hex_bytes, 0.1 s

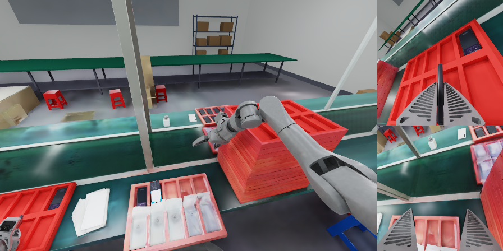R 93 541 618, -38 82 43, 93 31 21, 120. L -731 732 283, -57 61 55, 79 59 17, 13. Base. Camera 806, 1 55 83, 100 -1 0

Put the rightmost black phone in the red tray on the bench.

8008008008008008000087A683285F7F47F57F4FFF800800800
